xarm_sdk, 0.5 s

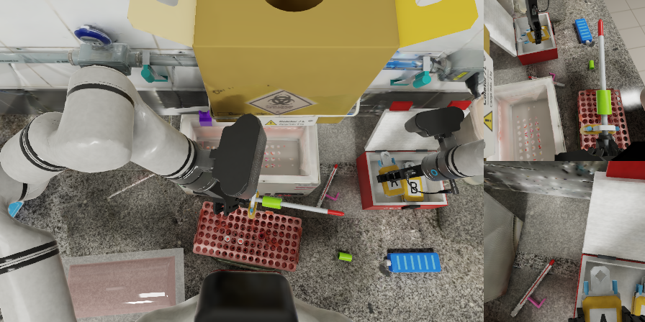R 331 -364 121, 11 11 -99, 22 -97 -9, 50. L 246 9 295, -8 -39 -92, -98 20 0, 8. Camera 149 5 845, 29 0 -96, 1 -100 0
right.set_servo_cartesian([331.2, -364.5, 120.8, -175.0, -7.7, 12.0])
right.set_gripper_position(683)
left.set_servo_cartesian([246.1, 8.7, 295.4, -179.9, -23.5, -101.7])
left.set_gripper_position(106)

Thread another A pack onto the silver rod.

right.set_servo_cartesian([311.5, -327.3, 164.0, -167.5, -23.6, 23.1])
right.set_gripper_position(110)
left.set_servo_cartesian([246.3, 8.7, 295.3, -179.9, -23.4, -101.8])
left.set_gripper_position(0)
